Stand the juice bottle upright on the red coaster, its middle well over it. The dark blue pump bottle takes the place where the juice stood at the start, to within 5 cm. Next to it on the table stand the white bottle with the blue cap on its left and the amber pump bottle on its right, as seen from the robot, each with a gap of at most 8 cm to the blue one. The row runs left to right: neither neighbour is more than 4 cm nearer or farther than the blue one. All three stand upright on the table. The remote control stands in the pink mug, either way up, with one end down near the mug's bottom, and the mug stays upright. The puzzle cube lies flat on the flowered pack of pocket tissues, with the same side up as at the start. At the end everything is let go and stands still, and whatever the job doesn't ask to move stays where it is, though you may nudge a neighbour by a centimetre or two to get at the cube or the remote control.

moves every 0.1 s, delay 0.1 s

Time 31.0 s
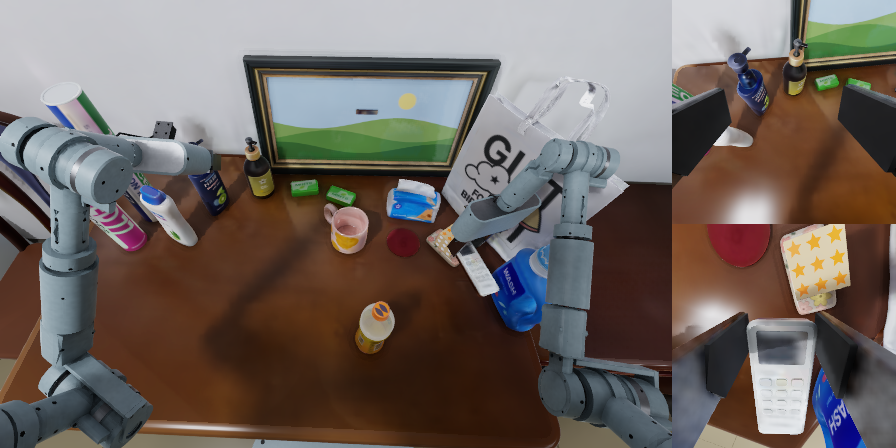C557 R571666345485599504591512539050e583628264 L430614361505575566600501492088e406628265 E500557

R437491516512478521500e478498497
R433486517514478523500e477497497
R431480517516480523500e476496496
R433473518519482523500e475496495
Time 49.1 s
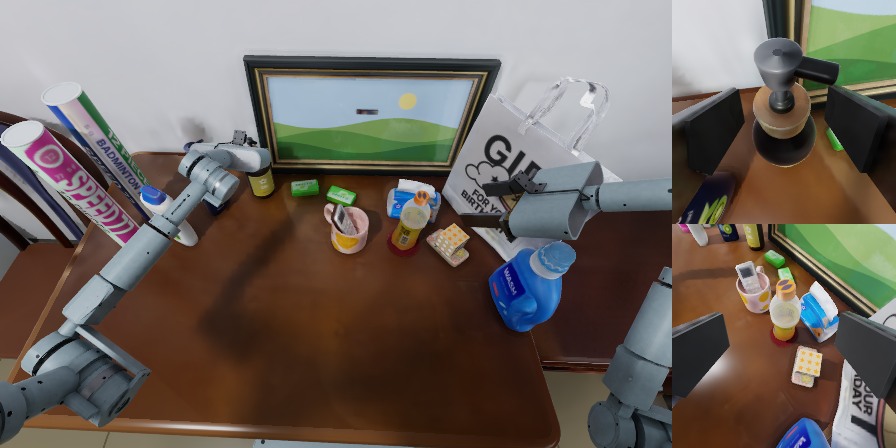C557 R567627346445570544563501578088e602635252 L442657410510565576599501487065e401623272 E500557

L500502502500500500494
L500500501500500500494
L500500500500500500487
L500500500500500500487
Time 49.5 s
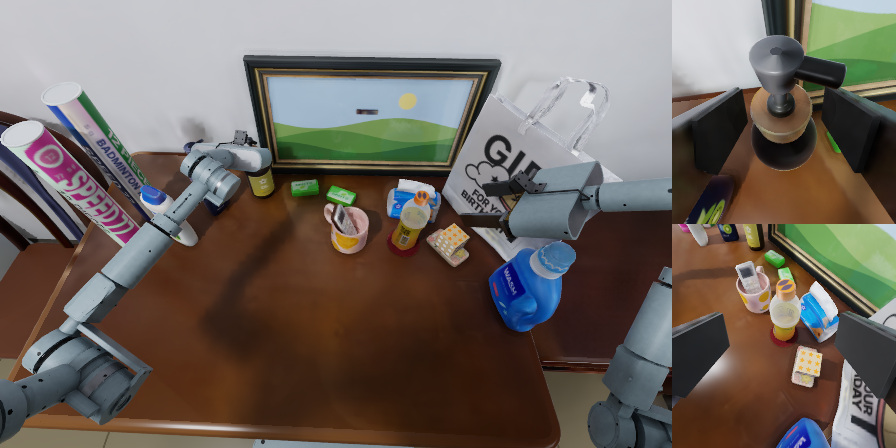C557 R567627346445570544563501578088e602635252 L443657411510565576599501487057e401623272 E500557

L500500500500500500487
L500500500500500500487
L500500500500500500487
L500501500499500500487
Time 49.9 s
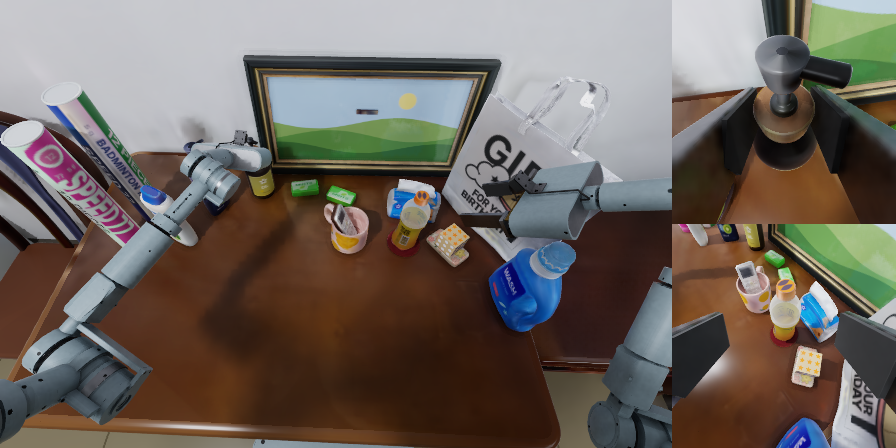C557 R567627346445570544563501578088e602635252 L443657411510565576599501487038e401623272 E500557

L500500500500500500487
L500499500500500500494
L500501499500500500494
L500494500500500500494
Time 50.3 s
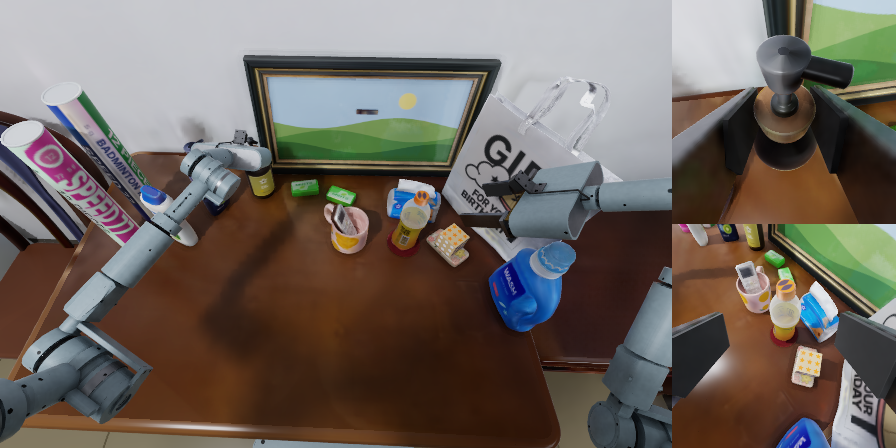C557 R567627346445570544563501578088e602635252 L442657411510565575599500487038e401622273 E500557

L500488500499500500504
L500473495
L499462490
L497461476
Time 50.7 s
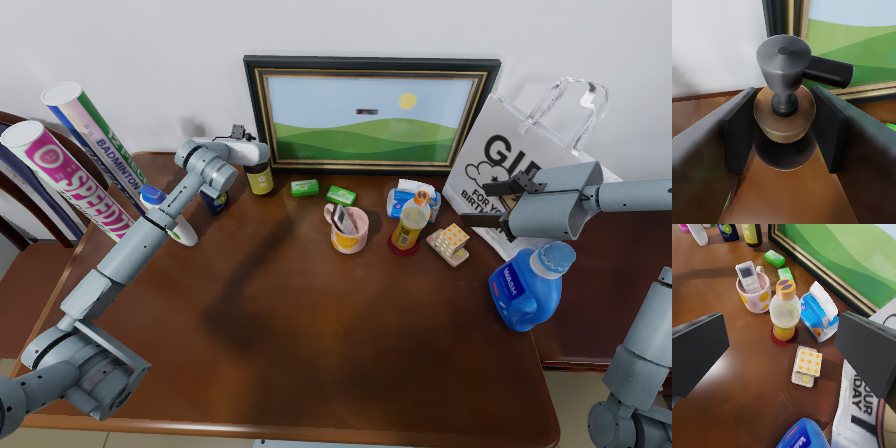C557 R567627346445570544563501578088e602635252 L442650409510566574599500487038e400622273 E500557

L495465463
L495469458
L494469457
L494469457
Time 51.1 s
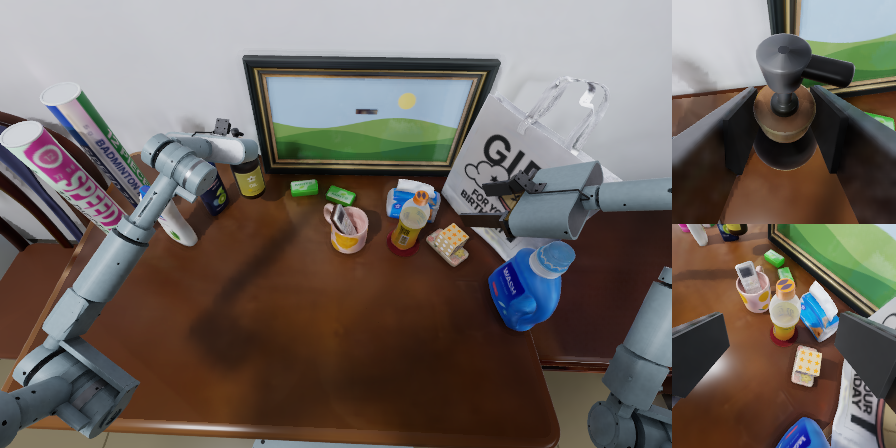C557 R567627346445570544563501578088e602635252 L440634392510566574599500487038e397626267 E500557

L495468458
L496475467
L497481476
L498491488
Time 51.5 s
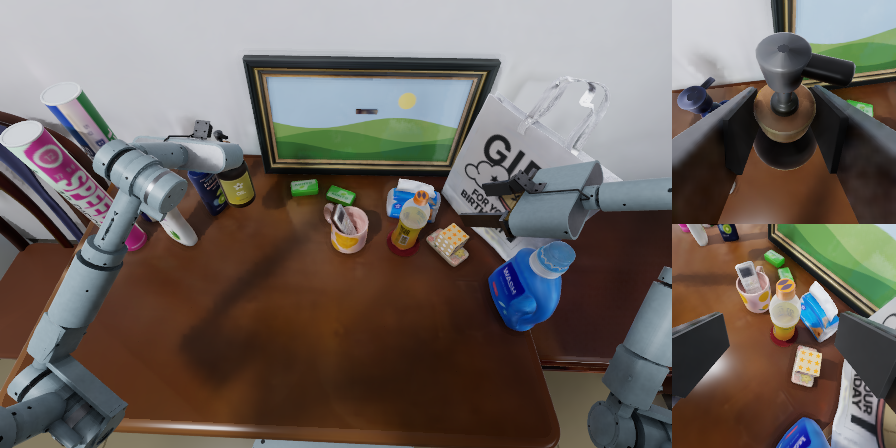C557 R567627346445570544563501578088e602635252 L438624378510566574599500487038e395629264 E500557

L500497497
hold
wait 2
L513508495500503501500e504503496
L549529480497513503500e514510486
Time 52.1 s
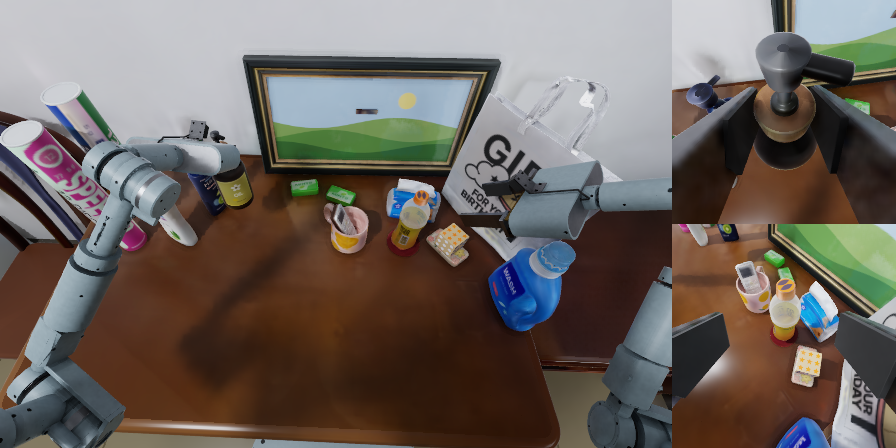C557 R567627347445570544563501578088e602635252 L439623376510566575599501486038e397630262 E500557

L594551458494526504500e527516476
L630565431493536503500e538521463
L582541452496522501500e525513475
L590534437497524500500e528512471
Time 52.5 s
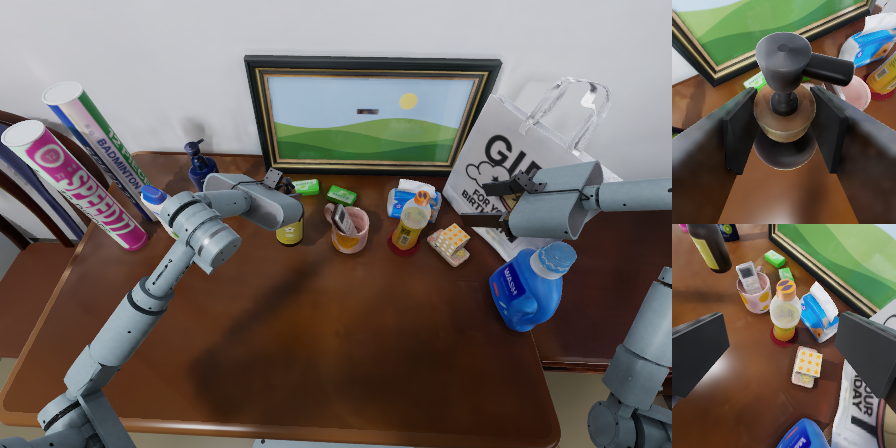C557 R568627346445570545563501577088e602635252 L481644355535572560586502448038e408636251 E500557

L629536402499537499500e542513459
L591525426497524497500e529509470
L578510428500522496500e527505471
L598502406503529495500e535504464
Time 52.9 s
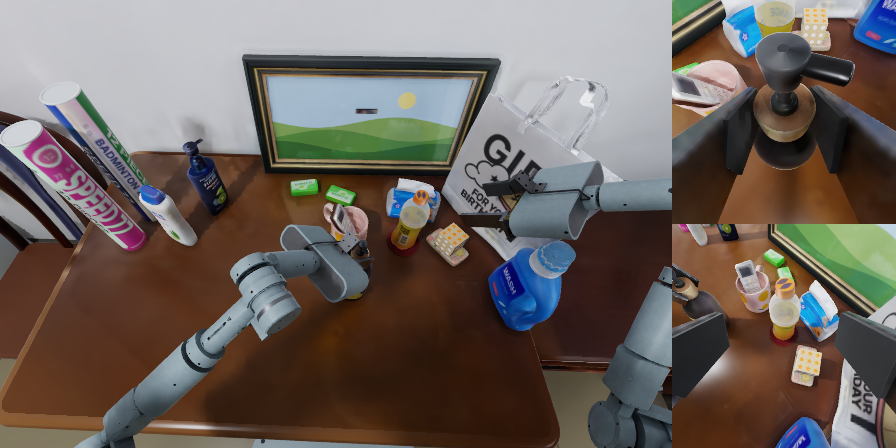C557 R567627346445571544563501578088e602635252 L520652326557570543558503418038e421640238 E500557

L593495403501526492500e534502464
L553494441501516495500e520500477
L520496477500506498500e509499492
L503499496
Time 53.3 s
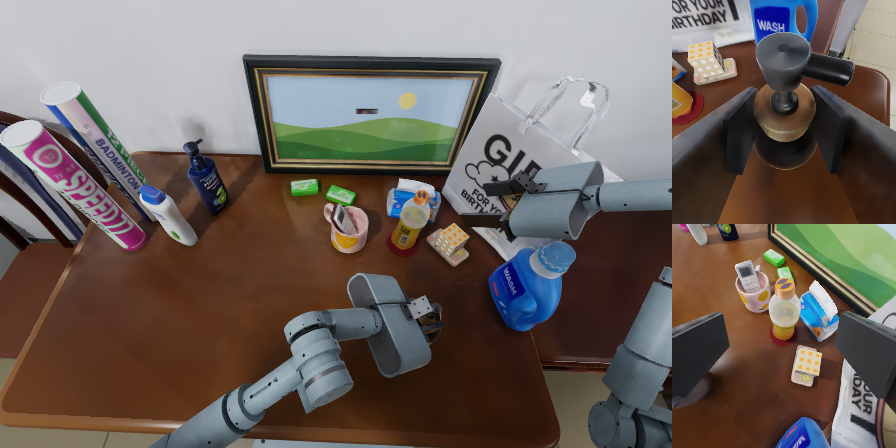C557 R568627346445571544563501578088e602635252 L547652297571566525534499406038e429640229 E500557

hold
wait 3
L500505500
L500511500
L500512500
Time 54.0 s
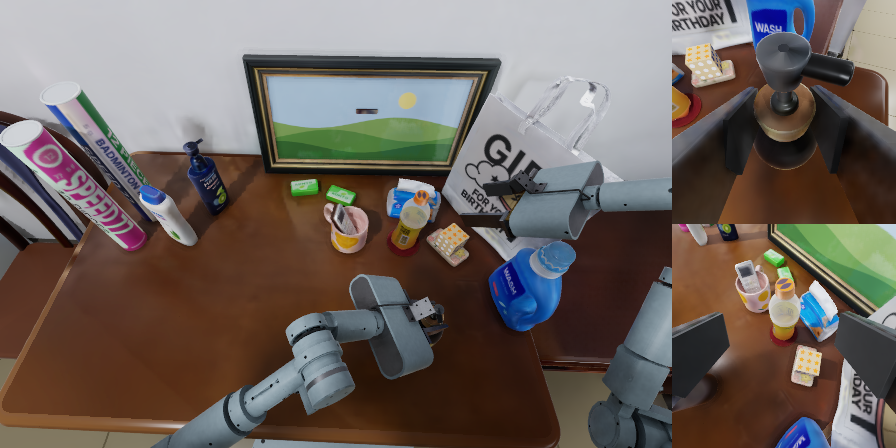C557 R568627346445571544563501578088e602635252 L547653298571565526534500406038e429641229 E500557

L500511500
L500508500e493501504
L500505500e494501505
L500502500500500500521
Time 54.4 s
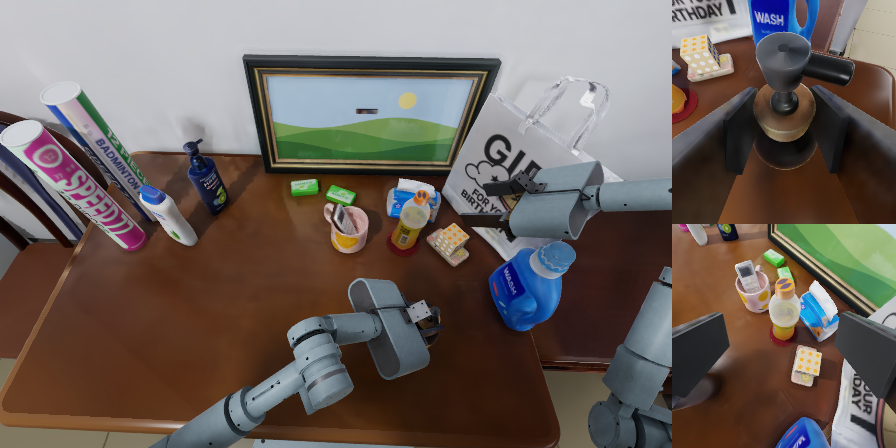C557 R568627346445571544563501578088e602635252 L547657298571565526535500406038e427641228 E500557

L500501500500500500521
L500501500500500500509
hold
hold
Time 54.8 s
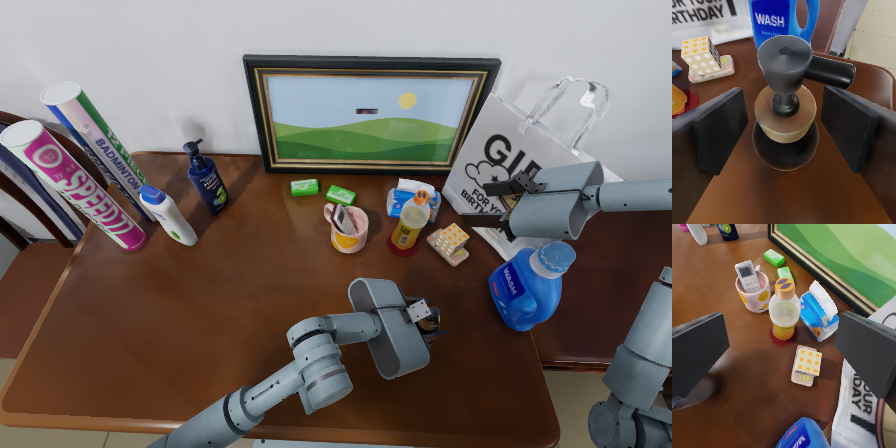C557 R568627346445571544563501578088e602635252 L547657298571565526535500406059e427641229 E500557

hold
L495496498
L490492496
L480484493
L471478490
L474480491500500500529
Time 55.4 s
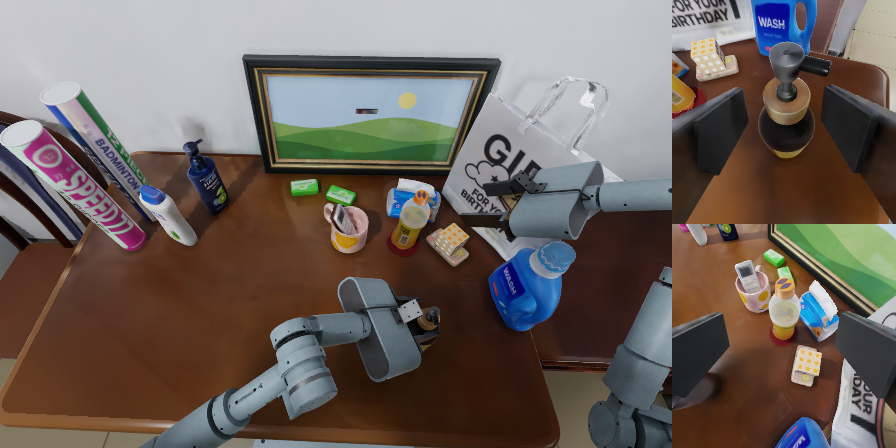C557 R568627346445571544563501578088e602635252 L539650296571565527535500406059e423642228 E500557

L479484493500500500529
L489491496500500500513
L497498499
hold
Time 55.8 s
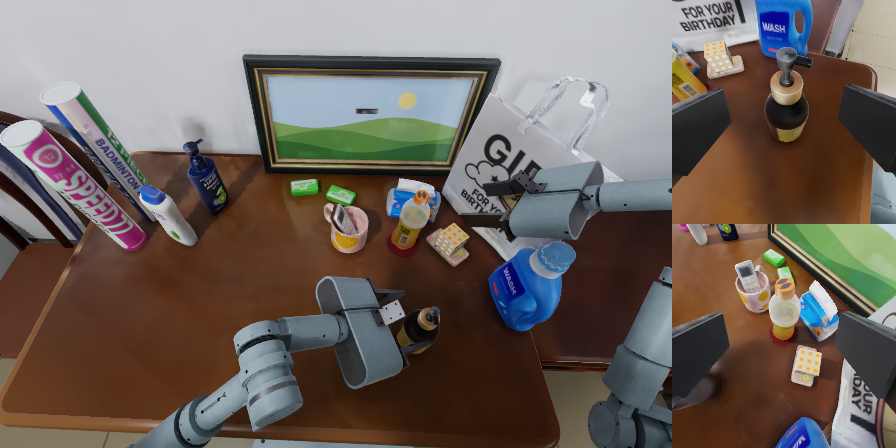C557 R568627346445571544563501578088e602635252 L534646294571565527535500406088e420643227 E500557

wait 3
L495502508500498500500e498500500
L480508529499492500500e491501503
L458515557499485500500e482501507
L434519582499479501500e474501510
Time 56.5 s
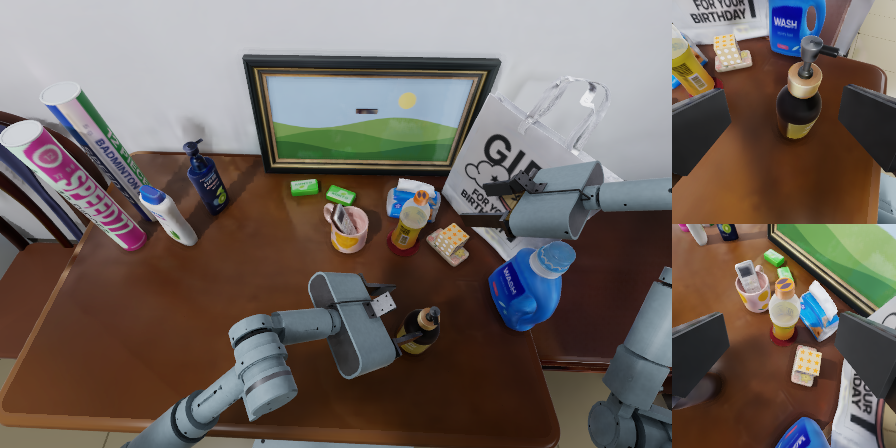C557 R568627346445571544563501578088e602635252 L525650305568565533545498411088e416643228 E500557

L411517598500473501500e469500512
L390511607502470499500e465498512
L372503606504468499500e462497512
L360492599505468498500e463495513
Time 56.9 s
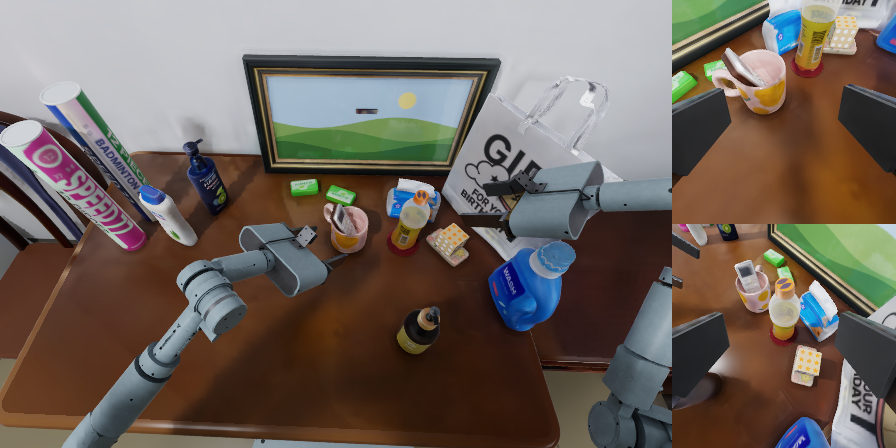C557 R568627346445571544563501578088e602635252 L488654343552564557574499433088e404643232 E500557

L357481586507469497500e466494512
L363474569508472497500e469493510
L380471550508477498500e474493508
L407474533507482499500e481494506
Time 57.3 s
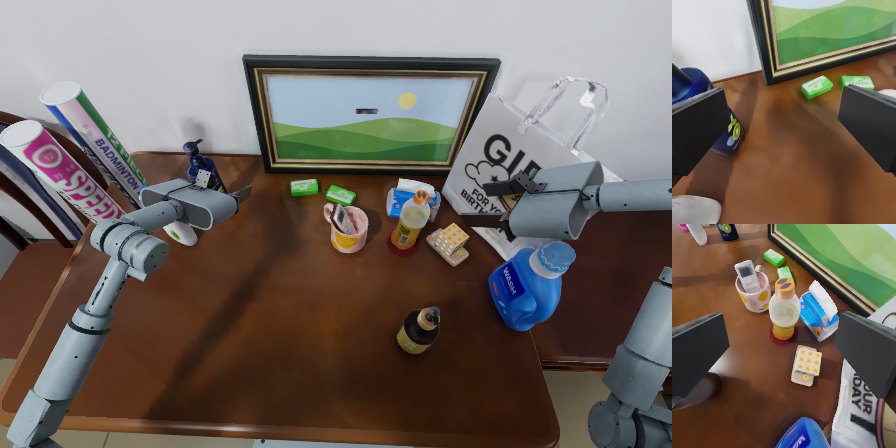C557 R568627346445571544563501578088e602635252 L424645378521554582597500475088e391640236 E500557

L445483518504490499500e489496504
L479493506501496500500e496498503
L496498501
hold
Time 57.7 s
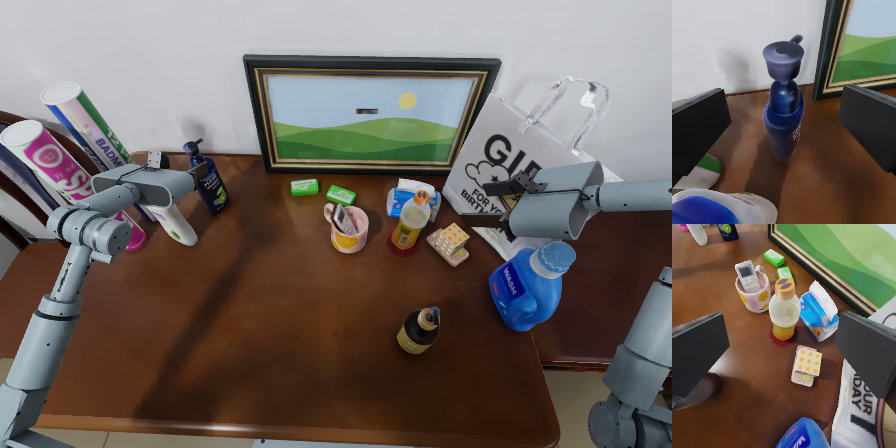C557 R568627346445571544563501578088e602635252 L410640382514551585599500484088e387639238 E500557

hold
hold
L500503505
L501506510
L501507512
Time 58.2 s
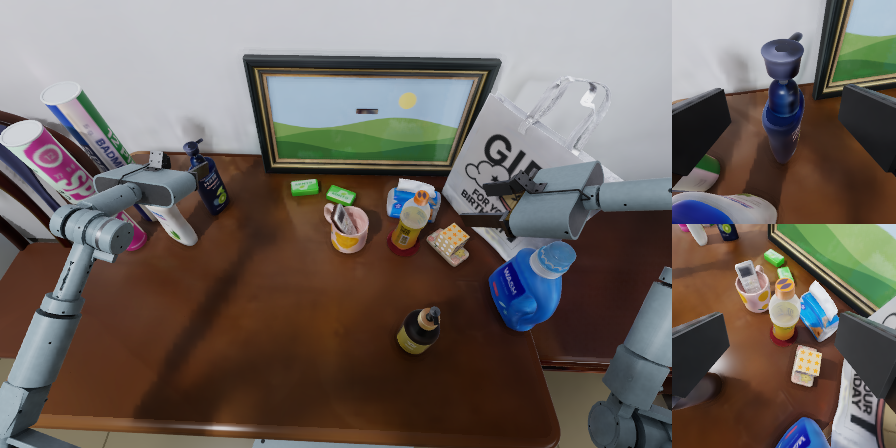C557 R568627346445571544563501578088e602635252 L410642384514551585599501484088e387639239 E500557

L501507512
L502506512
L502506512
L502507512
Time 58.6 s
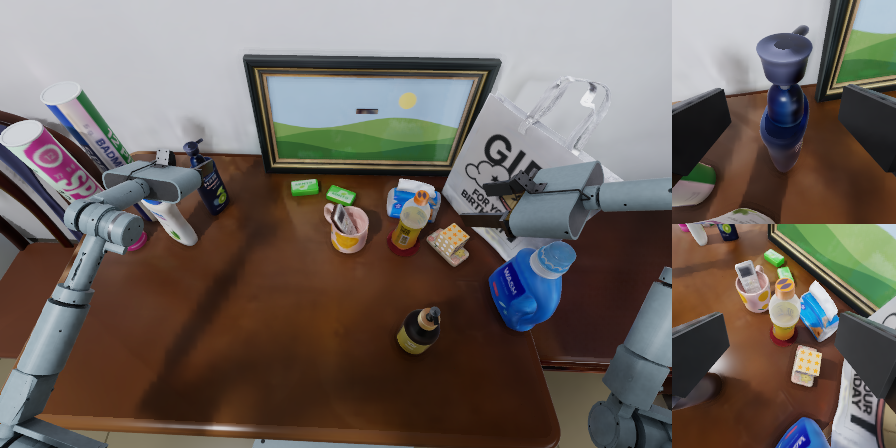C557 R568627346445571544563501578088e602635252 L411644388514551585599501484088e387638242 E500557

L502507511
L502506510
L502505510
L501503507
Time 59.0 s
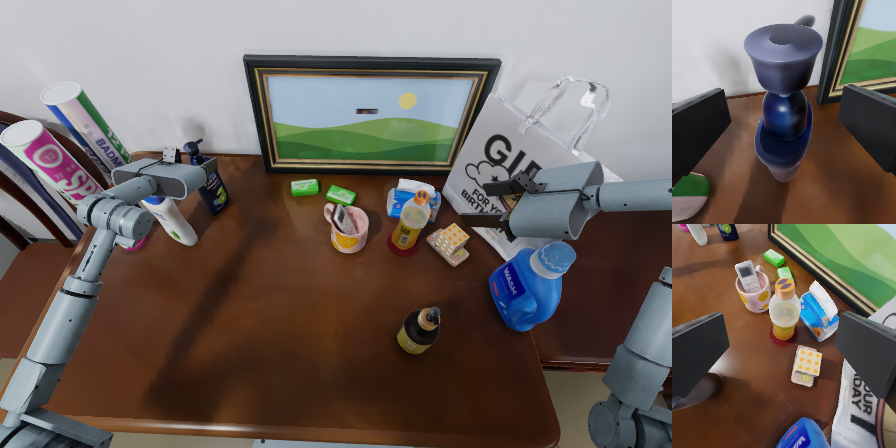C557 R568627346445571544563501578088e602635252 L412647393514551585599501484088e388637245 E500557

L501502505
L501501503500500500494
L500501501500500500494
L500500500500500500487
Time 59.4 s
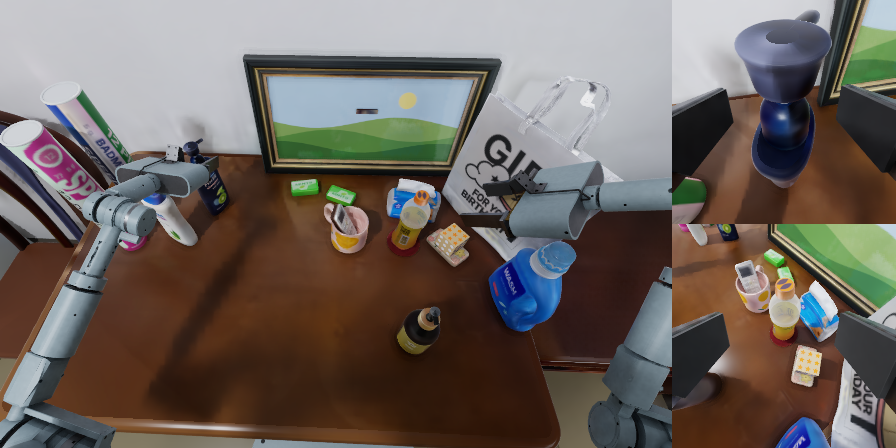C557 R568627346445571544563501578088e602635252 L412648395514551585599501484084e389637246 E500557

L500500500500500500487
L500500500500500500487
L500500500500500500487
L500500500500500500487
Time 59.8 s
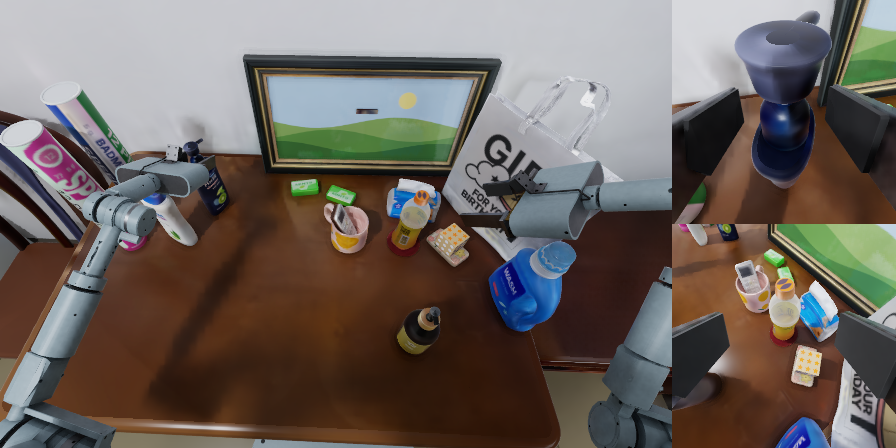C557 R568627346445571544563501578088e602635252 L412648395514551585599501484062e389637246 E500557

L500500500500500500487
L500500500500500500487
L500500500500500500487
L500500500500500500487
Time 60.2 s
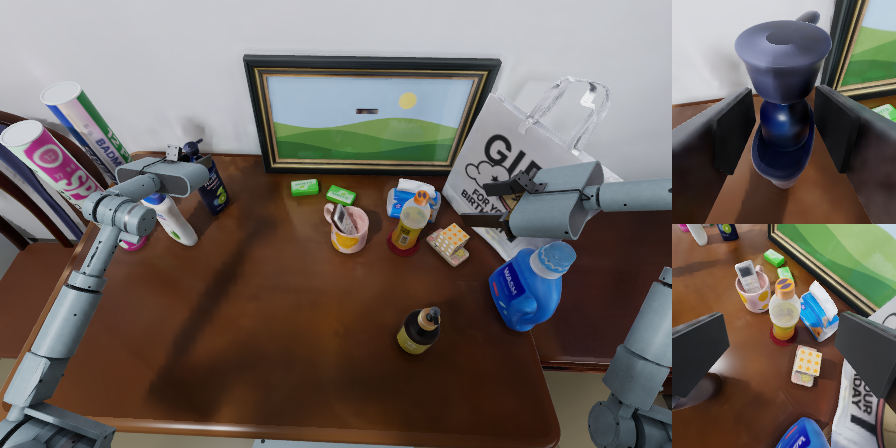C557 R568627346445571544563501578088e602635252 L412648395514551585599501484042e389637246 E500557

L500500500500500500487
L500500500500500500487
L500500500500500500487
L500500500500500500494
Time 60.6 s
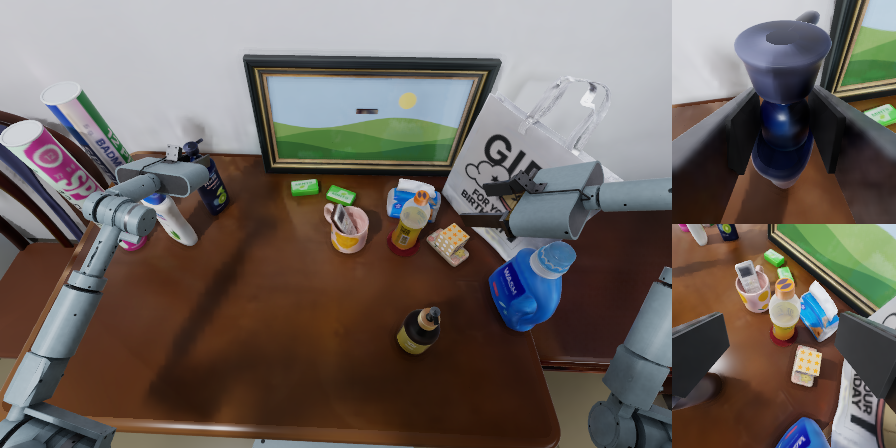C557 R568627346445571544563501578088e602635252 L412648395514551585599501484037e389637246 E500557

L500499500500500500494
L500492500500500500494
L500485500500500500504
L500476501
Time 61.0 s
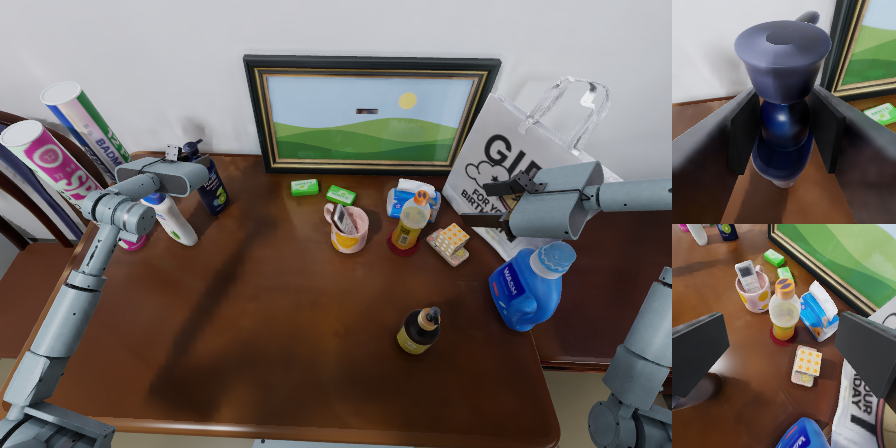C557 R568627346445571544563501578088e602635252 L412647394514552584599500484037e389636247 E500557

L500470501
L500480501
L501492501
hold
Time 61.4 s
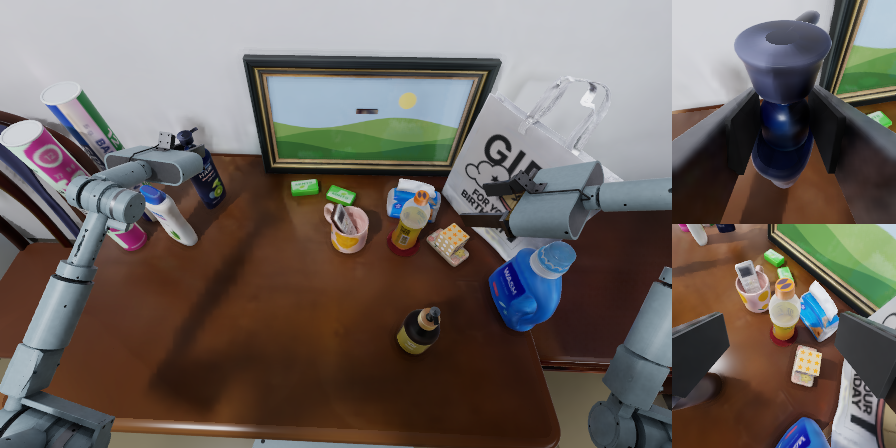C557 R568627346445571544563501578088e602635252 L412640395514552584599500484037e388635250 E500557

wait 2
L511500497500503500500e499500499
L541504488499511501500e499501499
L579508474498522502500e500501498
L611511454497532502500e501502498
